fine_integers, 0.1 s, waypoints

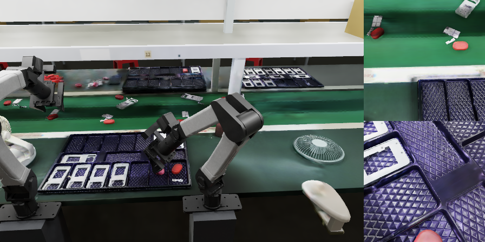R 181 -126 22, 32 57 -76, 87 -49 0, 59. L 338 302 217, 74 -3 -67, -3 -100 1, 73. Camera -635 -169 677, 88 -5 -48, -6 -100 0
18090,-12638,2232,-22930,-13397,-8437,5890,33757,30229,21689,28550,-353,12638,7304

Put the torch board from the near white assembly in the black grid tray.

18119,-12855,4936,-22987,-13416,-8419,5865,33731,30226,21622,28563,-355,12601,7305
